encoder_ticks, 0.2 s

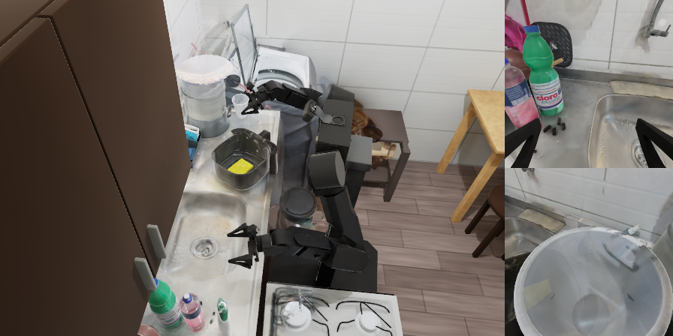R joints -19 47 7 -124 -59 1 58, 533 -225 405, 76 51 -41, 57 -82 5, 62. L joints -25 -18 45 130 37 -3 -37, 388 462 347, 94 30 -14, 31 -95 1, 99. Torso joints 12. Base. Camera 154 1114 1470, 16 -67 -73, -97 -24 0
1835,2585,2128,632,1382,2062,2709,62,1768,1844,2562,3525,2464,2016,1627,99,12,0,0,2048

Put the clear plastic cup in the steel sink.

1779,2585,2170,650,1337,2123,2729,21,1801,1828,2520,3525,2461,2004,1625,100,12,0,0,2048
